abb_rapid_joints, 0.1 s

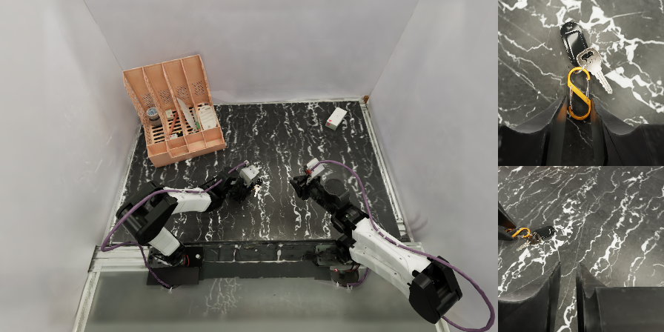R joints 34 41 15 13 -4 0, 240 -133 147, 78 59 -23, 60 -80 -1, 16. L joints -43 90 32 20 7 5, 257 41 28, 49 -61 -62, -78 -63 0, 21. Camera -172 7 959, 50 3 -86, -1 -100 -3
T_ROB_R: MoveAbsJ [33.8,41.0,14.9,13.2,-3.9,0.3], vmax, fine, tool0;
T_ROB_R: g_MoveTo 15.7;
T_ROB_L: MoveAbsJ [-43.2,90.5,32.0,19.7,6.6,5.2], vmax, fine, tool0;
T_ROB_L: g_MoveTo 21.2;

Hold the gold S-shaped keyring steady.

T_ROB_R: MoveAbsJ [33.5,40.9,14.8,13.9,-4.2,-0.1], vmax, fine, tool0;
T_ROB_R: g_MoveTo 16.2;
T_ROB_L: MoveAbsJ [-43.2,90.1,31.1,19.5,7.2,5.2], vmax, fine, tool0;
T_ROB_L: g_MoveTo 0.0;
